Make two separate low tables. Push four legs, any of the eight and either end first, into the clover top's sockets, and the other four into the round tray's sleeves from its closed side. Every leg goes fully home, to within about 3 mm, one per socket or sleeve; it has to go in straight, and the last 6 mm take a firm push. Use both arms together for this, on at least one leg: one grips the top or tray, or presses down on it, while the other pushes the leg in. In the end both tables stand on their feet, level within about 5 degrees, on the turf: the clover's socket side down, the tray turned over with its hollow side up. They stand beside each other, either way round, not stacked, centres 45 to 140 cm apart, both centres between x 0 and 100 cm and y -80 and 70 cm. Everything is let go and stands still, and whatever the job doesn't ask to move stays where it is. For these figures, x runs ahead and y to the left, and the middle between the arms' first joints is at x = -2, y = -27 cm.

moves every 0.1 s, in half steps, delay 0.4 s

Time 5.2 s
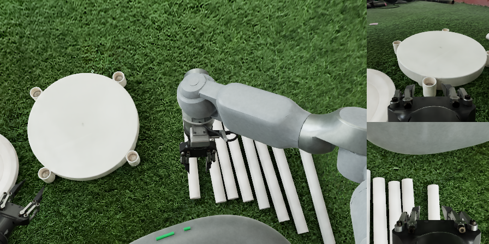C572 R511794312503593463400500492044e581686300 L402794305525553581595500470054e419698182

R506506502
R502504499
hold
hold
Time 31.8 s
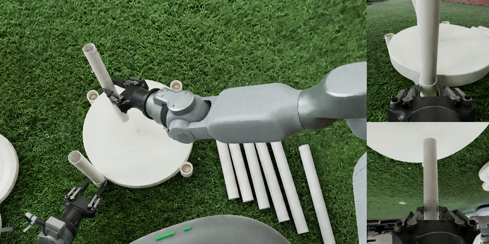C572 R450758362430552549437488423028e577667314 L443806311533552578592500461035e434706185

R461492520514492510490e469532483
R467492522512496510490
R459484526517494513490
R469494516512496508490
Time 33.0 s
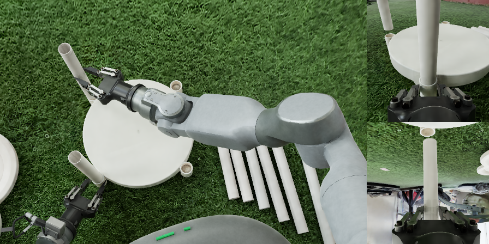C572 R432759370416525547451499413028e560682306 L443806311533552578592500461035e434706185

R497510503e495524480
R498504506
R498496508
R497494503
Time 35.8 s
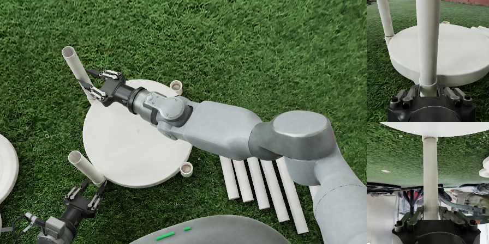C572 R432764371416524548450500413028e558689299 L443806311533552578592500461035e434706185

R501506498e500514485
R503506503
R502508501
R500510500
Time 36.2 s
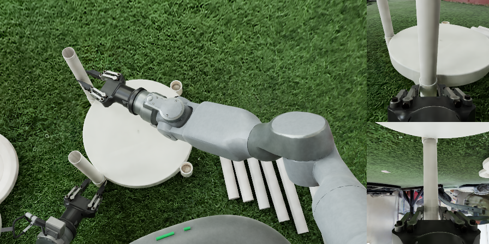C572 R432765371416524548451500413028e557689299 L443806311533552578592500461035e434706185

R500510500
R501514498
R502510499
R502506499
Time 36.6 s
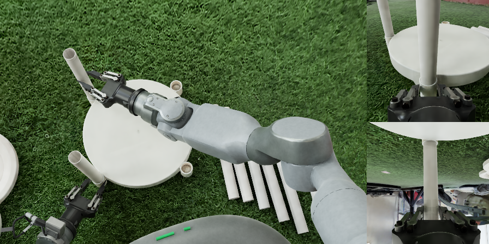C572 R432766371416524548450500413028e556691297 L443806311533552578592500461035e434706185

R501502498
hold
hold
hold
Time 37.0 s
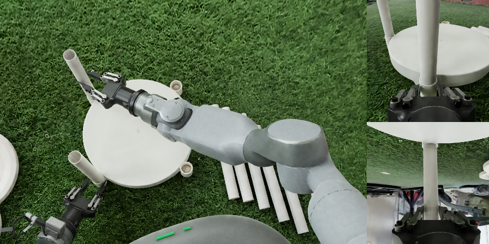C572 R432767371416524548450500413028e555692296 L443806311533552578592500461035e434706185

R502508499
R505514497
R505518497
R505520495
R505522495
R507524496
R507520496
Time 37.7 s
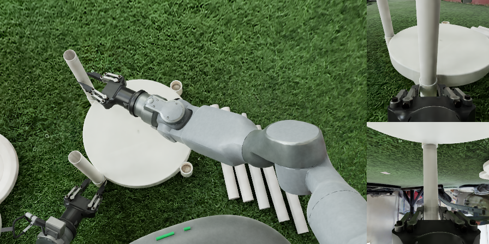C572 R432768371415523548450500413028e554692296 L443806311533552578592500461035e434706185

R505514495
R505514495
R505514495e503508490
R505514495e503508490
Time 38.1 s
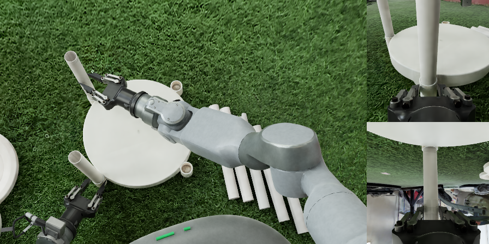C572 R432769371415522548450500413028e552693295 L443806311533552578592500461035e434706185

R505514495
R505514495
R505514495
R505514495
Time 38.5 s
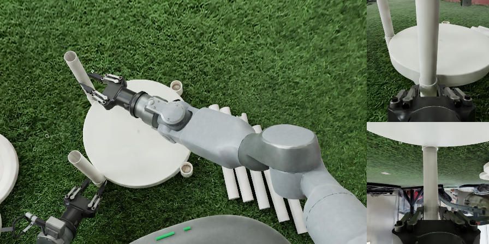C572 R432770371415522549450500413028e552693294 L443806311533552578592500461035e434706185

R505514495
R505514495
R505514495
R505514495
R503508497
R501504498
R501504498499500498516
R501504498501500498516
R501504498501498498514
R499496502
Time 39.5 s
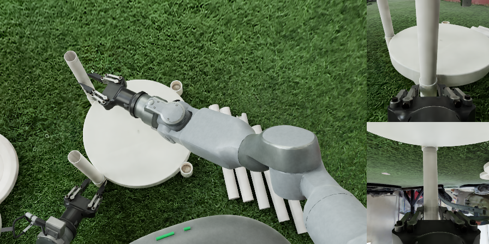C572 R432770371416523549450500413028e552694294 L443806311533552578592500461035e434706185

R498494506
R498492506
R499492504
R516488494
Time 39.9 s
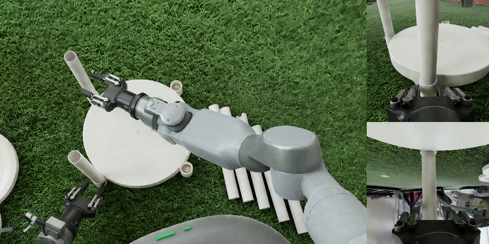C572 R433771370416524548450499413043e552694294 L443806311533552578592500461035e434706185

R536488483
R556492470499502498500
R565496460495502496500
R549494466495500496500
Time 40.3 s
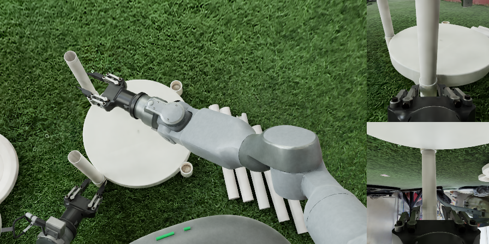C572 R433770370416524548451500413043e554693294 L443806311533552578592500461035e434706185

R550504468486504490500e575496492
R556512464476510483500e579492491
R539500478482508491500
R539496480484508491500
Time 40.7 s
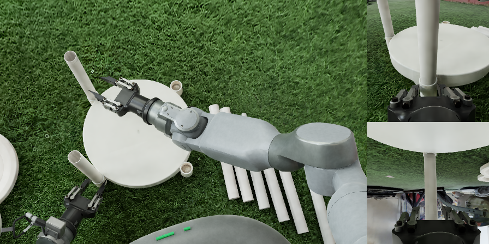C572 R443768366417526550449499414043e569693295 L443806311533552578592500461035e434706185

R554510471476512483500
R537504477484506489500
R537500477484506491500
R556512470476512483500
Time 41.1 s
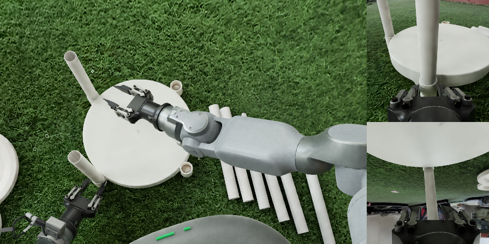C572 R453770360423540550443493418043e582691294 L443806311533552578592500461035e434706185

R539502480484508489500
R536502477484506491500
R554514469474510482500
R539504480482508489500
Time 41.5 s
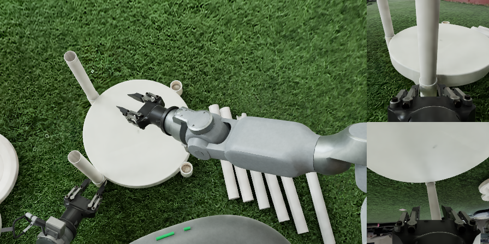C572 R462773355432556548437488424043e590688294 L443806311533552578592500461035e434706185

R536498483486508490500
R553510473476512483500
R536504481484508489500
R536502483486508490500
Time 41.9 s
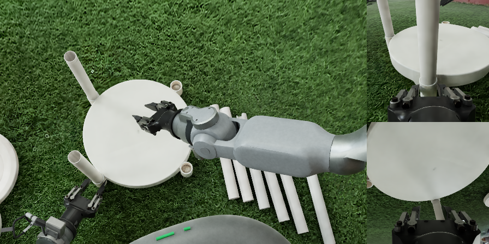C572 R472776350441569542431484430043e596686294 L443806311533552578592500461035e434706185

R556512472476510483500
R538504482482508489500
R537502487484508489500
R551510473476510483500
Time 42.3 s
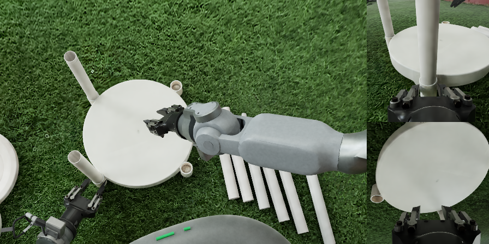C572 R480777346451579536424482437043e599684294 L443806311533552578592500461035e434706185

R537504485487508488500
R535502487486508490500
R552510471475512485500
R539506486485508487500e503476519
